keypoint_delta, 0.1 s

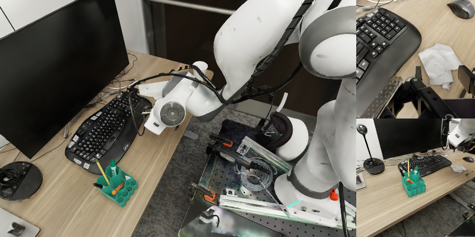R -81 658 615, -19 68 71, 97 0 26, 55. Camera 831, 0 77 64, 100 0 0

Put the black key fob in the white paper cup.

R525495529511513491504512485
